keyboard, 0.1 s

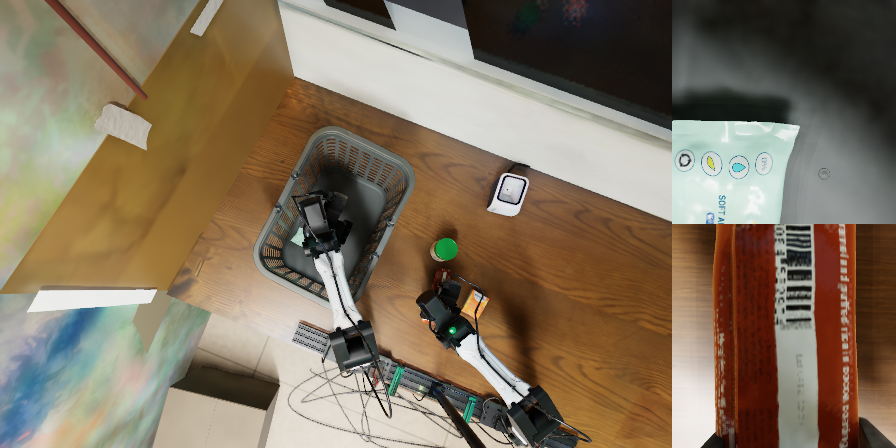R 309 1349 -56, 8 94 32, 95 2 -31, 39. L -19 1244 185, 10 91 41, 93 6 -36, 89. Camera 1390, 0 99 14, 100 0 0

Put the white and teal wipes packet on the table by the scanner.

R> f2 x3 L> a2 f3 k1 j1
